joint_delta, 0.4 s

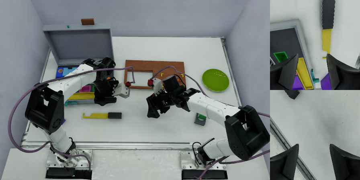R joints 33 80 42 -18 -26 -1, 213 -77 99, 16 64 -75, 71 -61 -36, 61. L joints -28 98 72 -61 13 66, 266 158 114, -6 -22 -97, -100 7 5, 56. Camera -166 6 976, 49 0 -87, 1 -100 0

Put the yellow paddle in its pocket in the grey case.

R438461566341514526501 L370513425569384337499
